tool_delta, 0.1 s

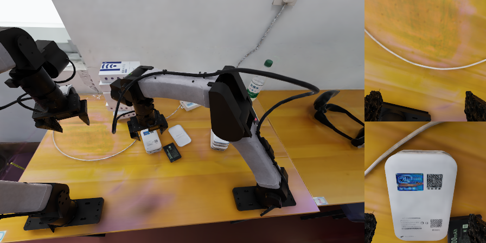R -97 496 323, 2 100 -1, 93 -2 38, 85. L -316 392 282, 1 100 0, 92 -1 38, 76. Camera 553, 4 78 62, 100 -6 0

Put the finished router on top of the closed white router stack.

R500500513501501500501 L500500500500500500499
